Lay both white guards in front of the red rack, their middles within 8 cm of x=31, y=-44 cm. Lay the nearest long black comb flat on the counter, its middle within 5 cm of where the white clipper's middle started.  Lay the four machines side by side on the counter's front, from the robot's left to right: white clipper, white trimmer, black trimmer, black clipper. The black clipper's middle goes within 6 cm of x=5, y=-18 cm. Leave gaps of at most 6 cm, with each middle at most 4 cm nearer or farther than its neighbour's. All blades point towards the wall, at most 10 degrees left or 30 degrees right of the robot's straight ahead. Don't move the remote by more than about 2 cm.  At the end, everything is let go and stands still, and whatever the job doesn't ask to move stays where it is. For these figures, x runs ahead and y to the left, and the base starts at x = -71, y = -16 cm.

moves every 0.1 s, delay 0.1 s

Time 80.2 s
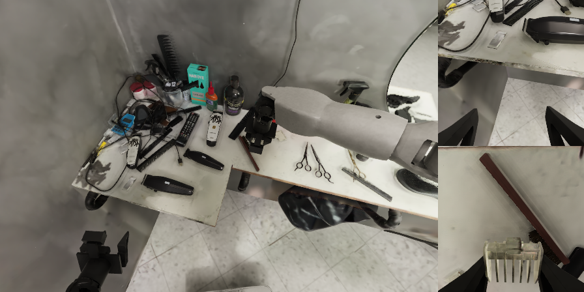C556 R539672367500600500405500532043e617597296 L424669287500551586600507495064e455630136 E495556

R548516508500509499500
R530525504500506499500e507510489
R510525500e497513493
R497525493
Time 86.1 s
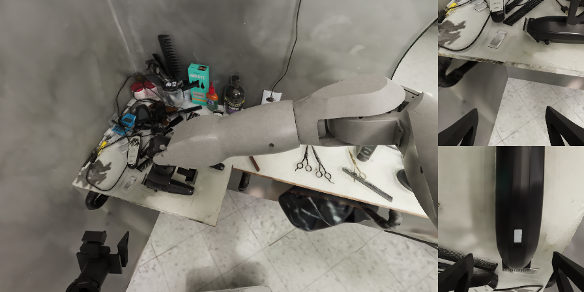C556 R451672330476597508475502403073e566582315 L424669287500551586600507495064e455630136 E495556

R502520496
R501515501
R499511500e502517492
R497509497e502520491
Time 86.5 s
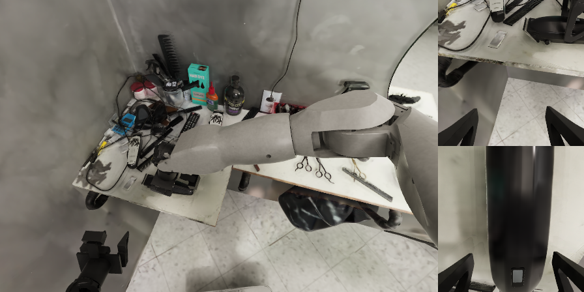C556 R452680331477597508474502403073e566588313 L424669287500551586600507495064e455630136 E495556

R500510493498501501460
R503508494498501500460
R502502499499501500474
R502501500500500500484
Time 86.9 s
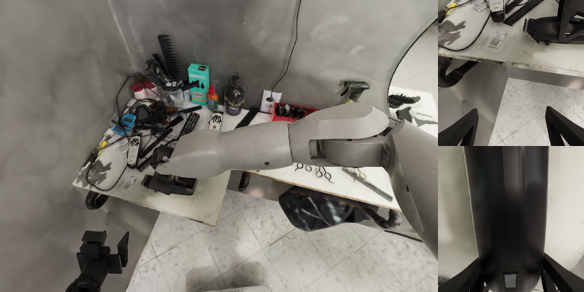C556 R450682329475597507474501403049e566593311 L424669287500551586600507495064e455630136 E495556

R502500500500500500484
R502500500499500499484
R502492500
R501484500
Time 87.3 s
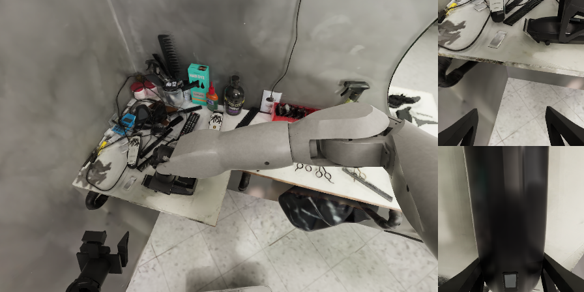C556 R451682329475597507474500403049e566593311 L424669287500551586600507495064e455630136 E495556

R501477501
R497471503
R495477504
R496486504
